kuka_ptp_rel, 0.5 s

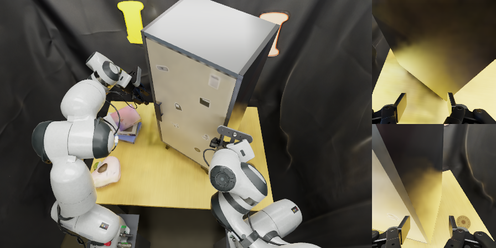R joints 29 -71 18 -165 -23 120 66, 298 -201 582, 68 -23 -69, -33 -94 -2, 63. L joints -19 17 23 -104 -47 110 107, 624 200 444, 1 -61 -79, -99 -9 6, 65. Camera -132 -26 1382, 54 1 -84, 3 -100 1

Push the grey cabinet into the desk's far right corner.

R: PTP_REL {A1 -9.40, A2 13.81, A3 12.27, A4 8.69, A5 -1.76, A6 4.26, A7 10.60}
L: PTP_REL {A1 3.81, A2 8.09, A3 -4.94, A4 7.79, A5 -2.49, A6 -7.44, A7 10.33}
L: GRIP(63.1)
